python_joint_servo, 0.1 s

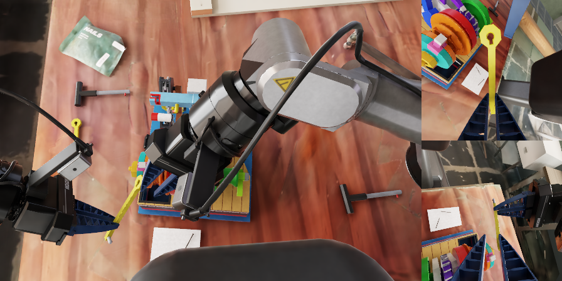R joints -78 -49 50 -107 65 -71 -6, 268 75 253, -30 64 -71, 29 77 57, 20. L joints -76 102 -85 -121 -27 -55 -40, 227 154 199, -16 -75 -64, -77 -31 56, 9. Camera 134 -7 775, 37 -3 -93, -7 -100 0
right.servo_j([-1.360, -0.851, 0.874, -1.871, 1.139, -1.234, -0.109])
right.gripper.move(0.020)
left.servo_j([-1.326, 1.773, -1.481, -2.120, -0.479, -0.968, -0.704])
left.gripper.move(0.009)

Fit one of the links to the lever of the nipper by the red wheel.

right.servo_j([-1.365, -0.820, 0.869, -1.868, 1.181, -1.226, -0.217])
right.gripper.move(0.021)
left.gripper.move(0.000)
